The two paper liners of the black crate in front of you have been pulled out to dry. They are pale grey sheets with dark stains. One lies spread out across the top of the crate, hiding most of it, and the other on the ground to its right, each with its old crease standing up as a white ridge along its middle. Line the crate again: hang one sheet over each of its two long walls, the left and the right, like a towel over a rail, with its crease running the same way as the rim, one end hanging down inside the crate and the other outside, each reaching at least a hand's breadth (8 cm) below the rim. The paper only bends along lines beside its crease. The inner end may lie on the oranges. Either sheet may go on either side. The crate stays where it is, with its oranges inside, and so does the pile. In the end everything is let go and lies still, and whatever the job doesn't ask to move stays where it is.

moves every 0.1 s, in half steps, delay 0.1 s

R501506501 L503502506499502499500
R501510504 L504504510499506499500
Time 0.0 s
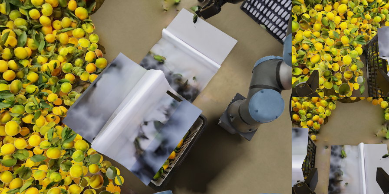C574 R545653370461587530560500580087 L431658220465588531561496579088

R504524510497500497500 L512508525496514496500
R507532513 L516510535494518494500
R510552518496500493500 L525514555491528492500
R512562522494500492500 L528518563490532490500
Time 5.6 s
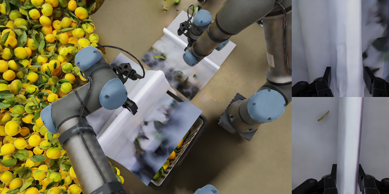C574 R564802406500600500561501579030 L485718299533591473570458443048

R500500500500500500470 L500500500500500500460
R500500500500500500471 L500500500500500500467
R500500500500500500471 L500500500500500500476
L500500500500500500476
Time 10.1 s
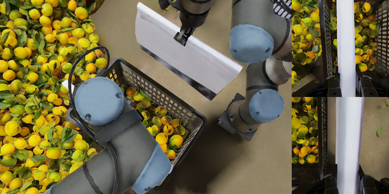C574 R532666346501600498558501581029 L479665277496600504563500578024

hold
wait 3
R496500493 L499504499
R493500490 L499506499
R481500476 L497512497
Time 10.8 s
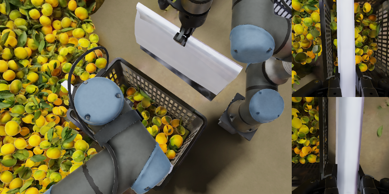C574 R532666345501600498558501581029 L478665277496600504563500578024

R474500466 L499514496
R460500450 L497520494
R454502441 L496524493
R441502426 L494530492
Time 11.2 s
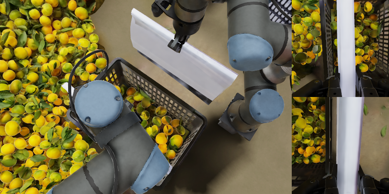C574 R527666339501600498558501581029 L478668276496600504563500578024

R435502415 L493534490
R429500409 L490530487
R432502412 L487526485
R440506424 L486518480
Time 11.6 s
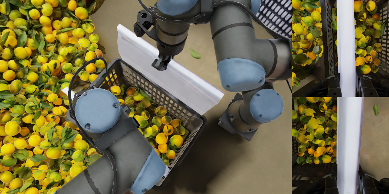C574 R515666323501600498558501581029 L476673274496600504563500578024

R450512434 L486514478
R464522454 L480506472
R474530466 L477504469
R490542487 L473502465
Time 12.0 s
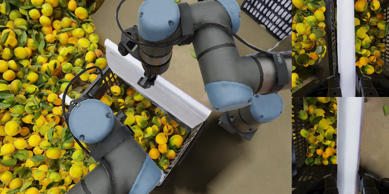C574 R506669313501600498558501581029 L473675270496600504563500578024

R500548497 L473502462
R513540515 L470500459
R520526525 L470500459
R533512543 L473500459
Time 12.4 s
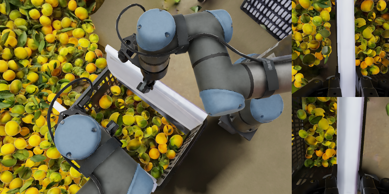C574 R507677314501600498558501581029 L466675262496600504563500578024

R542506552 L473502459
R549500562 L474502464
R552500564 L474502466
R553500566 L480500472
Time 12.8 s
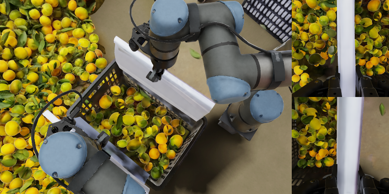C574 R514677322501600498558501581029 L462676256496600504563500578024

R552502564 L483500475
R543500553 L488500480
R536500546 L488502483
R524500529 L494502489
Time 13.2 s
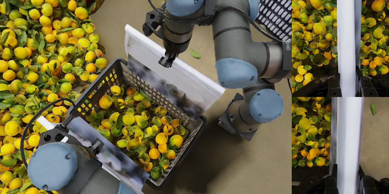C574 R522677333501600498558501581029 L459675252496600504563500578024

R517502522 L496502493
R509502508
R504502504
hold
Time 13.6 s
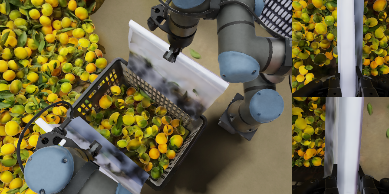C574 R525677337501600498558501581029 L458675251496600504563500578024

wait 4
R499508499 L501506501
R497516497 L503514503
R493534490 L506532508
R488546486 L510544513
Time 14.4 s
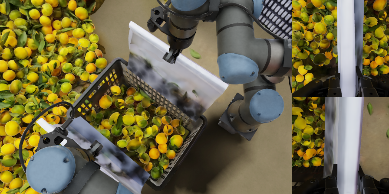C574 R525680336501600498558501581029 L458678251496600504563500578024

R478544473 L519542524
R471532464 L526532534
R458518445 L536520549
R451514438 L543516559
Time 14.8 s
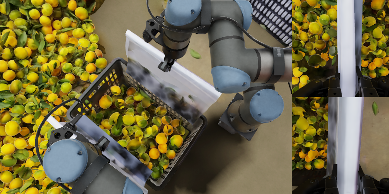C574 R520687330501600498558501581029 L463685257496600504563500578024

R452514440 L548510563
R460516450 L545508563
R474532469 L535514548
R486548483 L525524535
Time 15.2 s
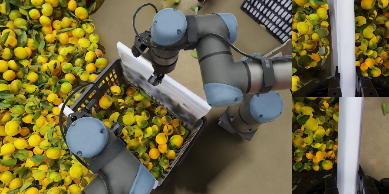C574 R513689321501600498558501581029 L471686266496600504563500578024

R500566500 L510542515
R507574507 L501556504
R510576513 L486558483
R509570511 L476550471
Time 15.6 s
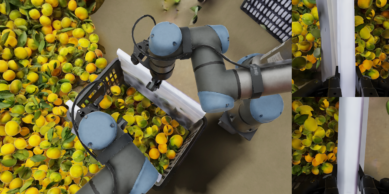C574 R513701321501600498558501581029 L473694269496600504563500578024

R504562507 L468546464
R503560503 L468546464
R503552506 L477550475
R507546510 L487552485
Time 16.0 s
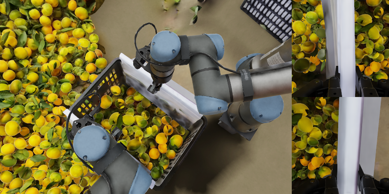C574 R514712322501600498558501581029 L467703263496600504563500578024

R513538518 L496556493
R519536524 L494554494
R513536518 L493550493
R507538510 L491546492
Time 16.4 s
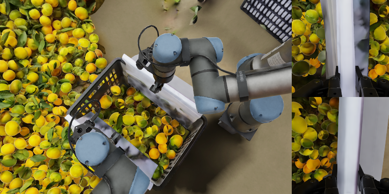C574 R516719325501600498558501581029 L466712261496600504563500578023

R500540500 L496544493
R499540499 L497542497
R499534499 L500532500
R499528499 L500526503
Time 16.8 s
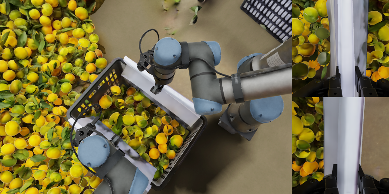C574 R516726325501600498558501581029 L465720260496600504563500578020

R500516500 L500514503500500500482
R500508500 L501508501500500500492
R500500500 L500500500500500500495
L500500500500500500495
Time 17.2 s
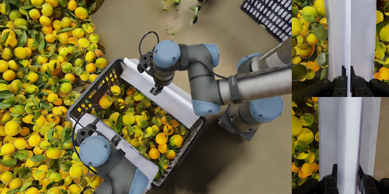C574 R516729325501600498558501581029 L465723260496600504563500578005

L499500501500500500495
hold
hold
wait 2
R500500500500500500532 L500500500500500500540
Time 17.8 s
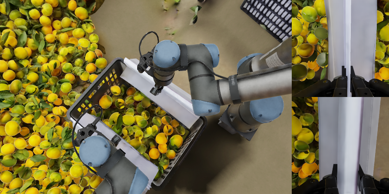C574 R516729325501600498558501581029 L465723260496600504563500578005

R500500500500500500532 L500500500500500500540
R500500500500500500532 L500500500500500500540
R500500500500500500523 L500498500500500500540
R500500500500500500510 L500500500500500500534
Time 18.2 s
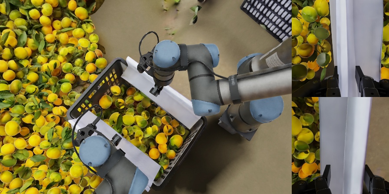C574 R516729325501600498558501581056 L465723260496600504563500578034

L500500500500500500522
L501500499500500500510
hold
hold
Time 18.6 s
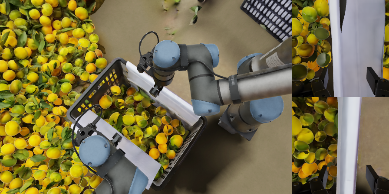C574 R516729325501600498558501581061 L465722260496600504563500578062

hold
hold
hold
hold
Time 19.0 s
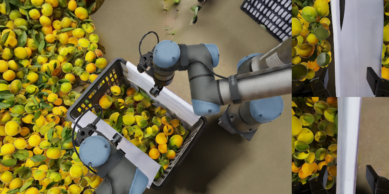C574 R516729325501600498558501581061 L465723260496600504563500578062

hold
hold
hold
hold
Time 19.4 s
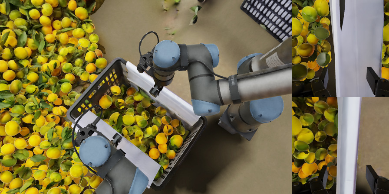C574 R516729325501600498558501581061 L465722260496600504563500578062

hold
hold
hold
R500490500 L500490500
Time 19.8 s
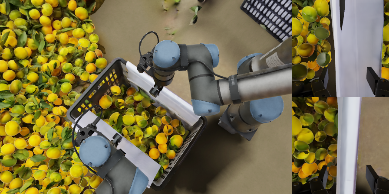C574 R516729325501600498558501581061 L465722260496600504563500578062

R500480500 L500482500
R500452500 L499454501
R500432500 L497434503
R500398500 L496400501
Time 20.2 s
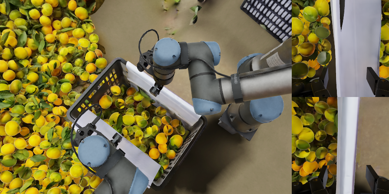C574 R516724325501600498558501581061 L466718260496600504563500578062

R501380501 L497384500
R514368517 L486376486
R525374532 L477384472
R548384560 L454398444
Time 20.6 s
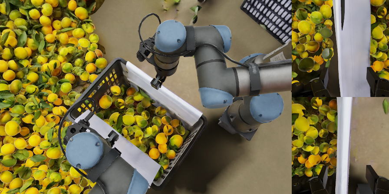C574 R519700328501600498558501581061 L464695258496600504563500578062

R561392578 L441406426
R571406588 L429420412
R568412585 L429426412
R556428571 L438442426
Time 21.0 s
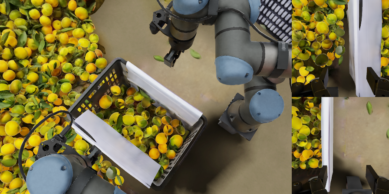C574 R528683341501600498558501581061 L454681245496600504563500578062

R546438559 L450450440
R529460539 L468468461
R520474525 L478476473
R509490511 L490490490
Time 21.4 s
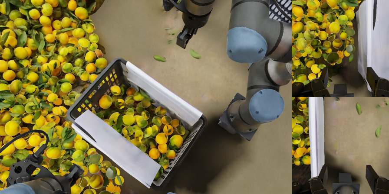C574 R536673351501600498558501581061 L445673234496600504563500578062

R504496504 L494494497
hold
hold
hold
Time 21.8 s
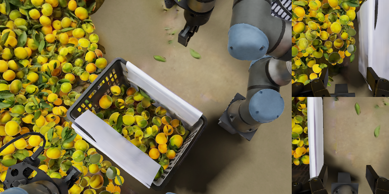C574 R537672351501600498558501581061 L445672234496600504563500578062

hold
hold
hold
hold
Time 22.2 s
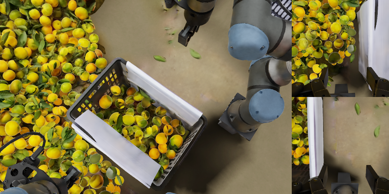C574 R537672351501600498558501581061 L445672234496600504563500578062

hold
hold
hold
hold
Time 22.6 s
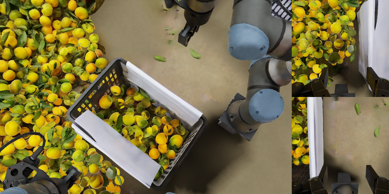C574 R537672351501600498558501581061 L445672234496600504563500578062

hold
